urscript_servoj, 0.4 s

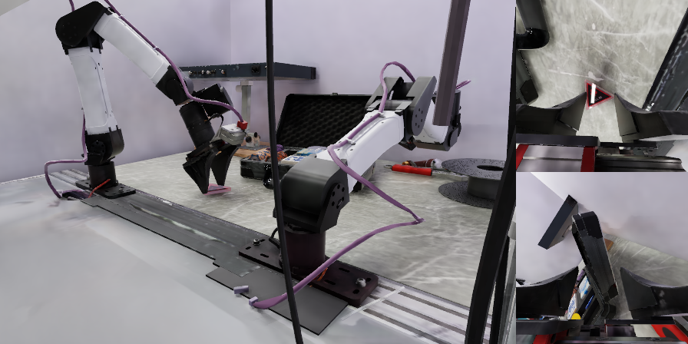R joints -3 162 132 41 -64 60, 642 -174 134, 47 88 9, 59 -24 -77, 86. L joints -52 84 41 -21 14 26, 160 62 22, 7 -49 -87, -99 -16 1, 60. Camera -373 -551 264, 73 64 -26, 66 -75 -1
servoj([-0.0572, 2.8263, 2.3075, 0.7111, -1.1243, 1.0541]) # right
rq_move(2) # right
servoj([-0.8997, 1.4704, 0.7173, -0.3712, 0.2468, 0.4510]) # left
rq_move(78) # left

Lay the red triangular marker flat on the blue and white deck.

rq_move(0) # right
servoj([-0.8745, 1.4570, 0.8757, -0.5558, 0.2557, 0.4678]) # left
rq_move(113) # left
